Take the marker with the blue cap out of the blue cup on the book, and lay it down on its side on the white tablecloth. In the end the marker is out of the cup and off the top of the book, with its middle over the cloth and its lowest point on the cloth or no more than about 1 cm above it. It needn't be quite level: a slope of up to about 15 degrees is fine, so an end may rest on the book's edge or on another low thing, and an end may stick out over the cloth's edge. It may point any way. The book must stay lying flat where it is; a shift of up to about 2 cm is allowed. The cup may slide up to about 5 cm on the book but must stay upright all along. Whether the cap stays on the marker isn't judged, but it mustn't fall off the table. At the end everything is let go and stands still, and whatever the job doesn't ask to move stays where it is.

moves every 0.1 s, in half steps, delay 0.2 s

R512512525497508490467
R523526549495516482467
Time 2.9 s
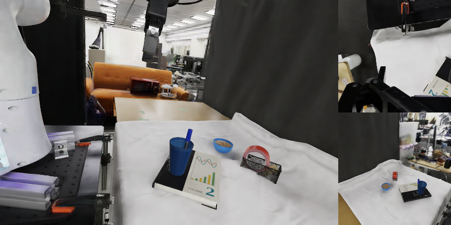C517 R485503336492597479487520597089e375408335

R525532557494518481470
R526540570493520476480
R529544576492524474490
R524540567493522476500
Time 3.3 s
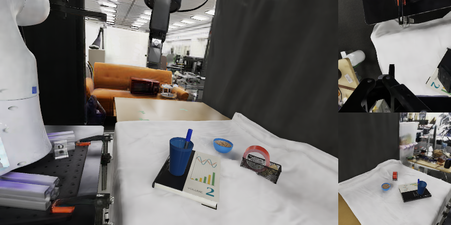C517 R489505341498597476494524597060e376407336

R526542570495524475500
R528544574495526475500
R525540564496522477500
R527544565493524476500
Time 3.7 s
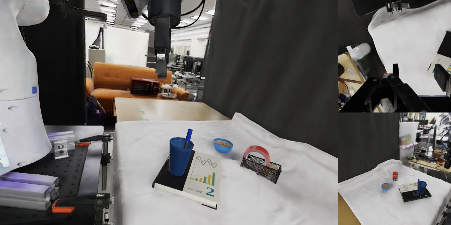C517 R493511352508595471507528596055e380405339

R532546565492526474500
R531540551492522477500
R538540554491522475500
R545540559491524473500
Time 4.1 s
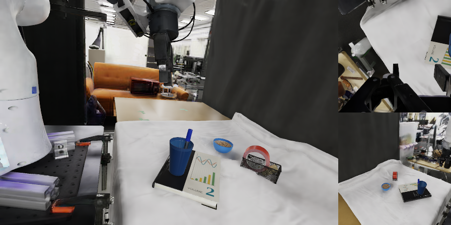C517 R497517363517593468522528593055e386403344

R543536556492522477500
R544540562493524476500
R549544566493524476500
R546540561494522478500
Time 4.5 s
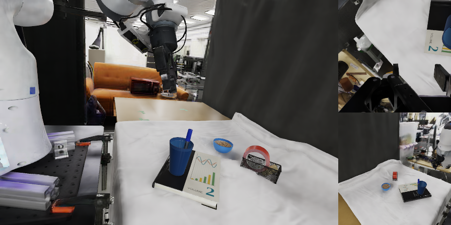C517 R501522371525588461536529589055e395401351

R545546567496522477500
R547550570495526475500
R542544561495524480500
R543550568498526480500
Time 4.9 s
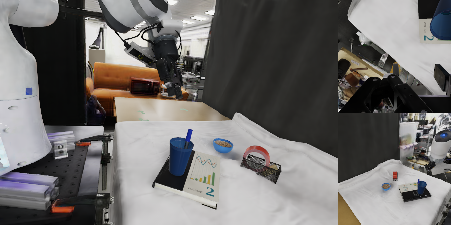C517 R506528379533582454548527583055e409400356

R548554572497528479500
R542554566498524480500
R541566569499526482500e698574496
R537568562498524480500
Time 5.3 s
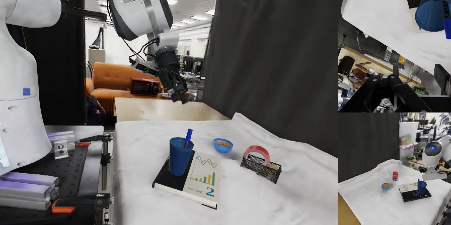C517 R511533387539575447560523576055e433402354

R537564553495524480500
R527548540495518487500
R525544527495514487500
R525536516495512487500
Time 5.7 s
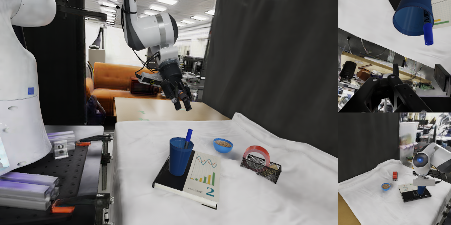C517 R516542395540571442570517569055e455411354

R526532509495512487500
R520528507493510488500
R520524507494508490500
R517520506495508491500
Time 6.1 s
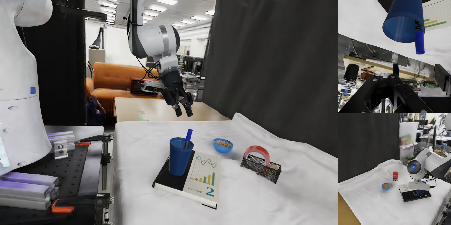C517 R518547398540568438575514564055e464418358

R517518506495506491500
R516516505495506491500
R515516503495506491500
R511512503496504493500
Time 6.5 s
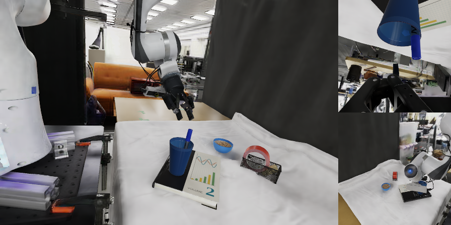C517 R519551398539566436578513561055e468422360

R510506501496502493500
R510500501497500495500
R509498500
R509496500
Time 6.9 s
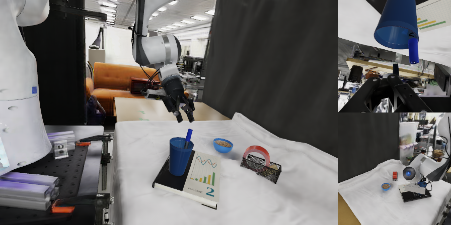C517 R520553399539565435579512560055e470424362

R508496498
R506498499
hold
hold
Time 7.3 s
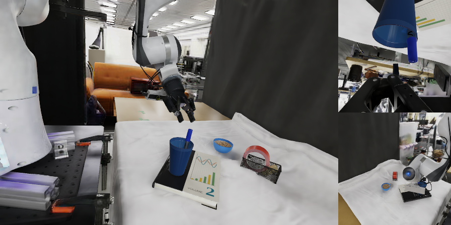C517 R521552399540564435579511560055e470424362

hold
hold
hold
hold
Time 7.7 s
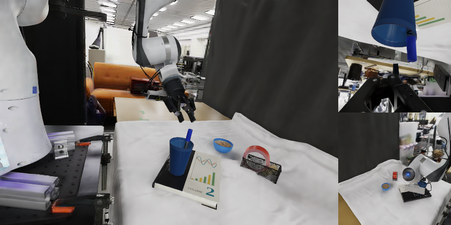C517 R521552399541563434579511560055e470425363

R503518489
R505532481
R507542475498500501500
R504536482
R501532486
R501526490
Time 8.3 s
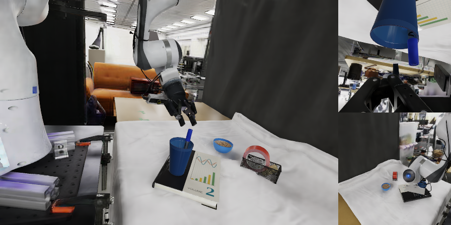C517 R522556396541562433580511559055e471426363

R503524494
R503524494
R502524495e499502507
R502524496e498502508
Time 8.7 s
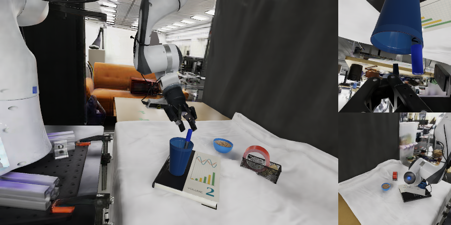C517 R523559393541561432580512559055e473428363

R502522496
R500518500
R499514503
R498510505
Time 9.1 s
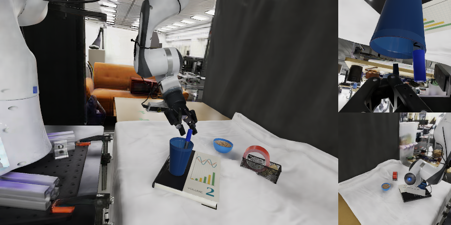C517 R523562392541561432580512559055e474429364

R498508505
R498506505
R499504503
hold
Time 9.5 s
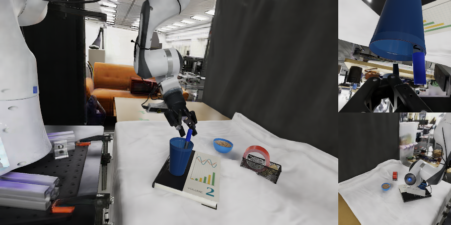C517 R523563392541562433580512559055e474430364

hold
hold
hold
R499496498
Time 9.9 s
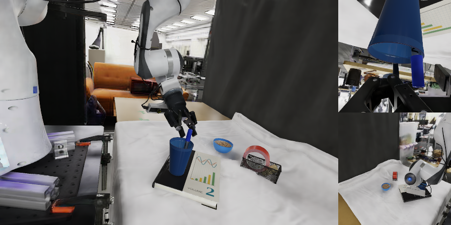C517 R524564392541563434580512559055e474430364

R499496498
R499496498
R499496498
R499496498
R498498497498500501460
R498498497498500501460
R498498497498500501460
R498498497498500501460
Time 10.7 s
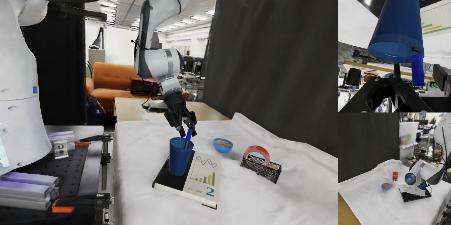C517 R524564392541563434579512560047e474429364

R498498497498500501469
R498500497498500501479
R495462496498500501483
R494424494498500501483
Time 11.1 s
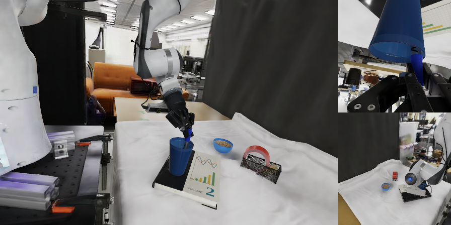C517 R523563392541563433579512560018e473429364

R494378494498502501483
R490344494e396398471
R489324493e378392470
R488320491
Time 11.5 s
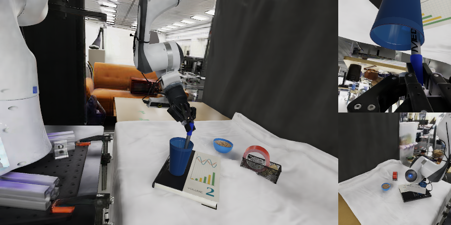C517 R524555392541562433580511560018e468423362

R486372492
R484426488
R484476488
R486504492502500508490
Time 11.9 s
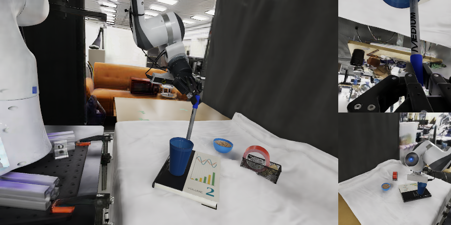C517 R525531393542561433580510559018e454411359

R489512497503502510490
R491510500502502508490
R495504503501502506490
R497502506
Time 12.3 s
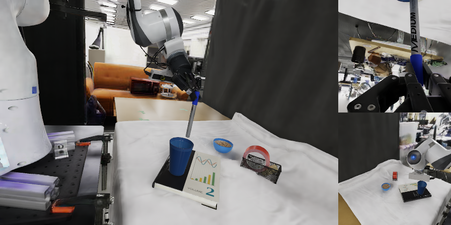C517 R523529391542561433580511559018e450409358

R498502508
R501502506
R502502503
R504500502
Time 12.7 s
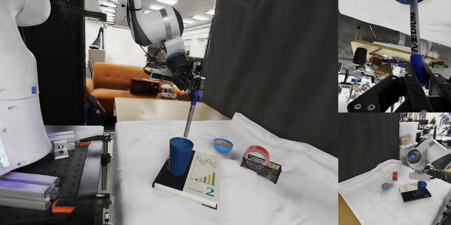C517 R522529391541562433580512559018e450409358

R504502502
R504502502
hold
hold
hold
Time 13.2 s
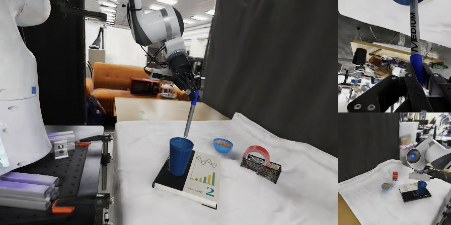C517 R523529391540562433580512559018e451409358

hold
R501496497
R501496497
R504498528511502503490
R506502559520506507490
